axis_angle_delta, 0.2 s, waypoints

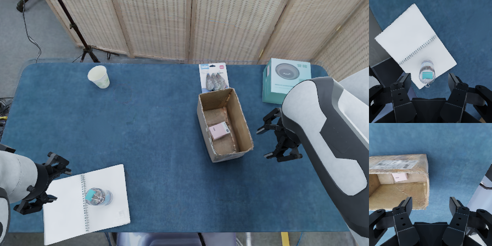R 432 -277 260, -6 33 -94, -98 -19 0, 60. L 322 277 268, 2 -2 -100, 92 -40 3, 60. Camera 267 -33 863, 35 -2 -94, -1 -100 2

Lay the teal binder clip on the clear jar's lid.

right position: 0.0 0.0 0.0; gripper: 6.0
left position: -0.1 0.8 0.1; rotation: 0.71 0.71 0.02 2.1; gripper: 6.0
